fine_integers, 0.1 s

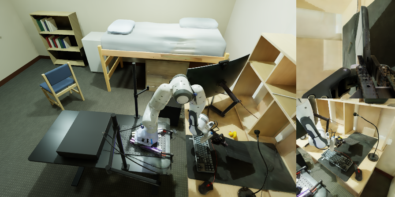R 604 -80 156, 81 -49 -31, -34 3 -94, 15. Camera 50 -756 1233, -7 73 -68, 99 10 0
60442,-8027,15620,-12243,18317,-14516,1474

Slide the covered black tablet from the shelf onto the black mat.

63347,-9052,14796,-12176,17627,-14470,0
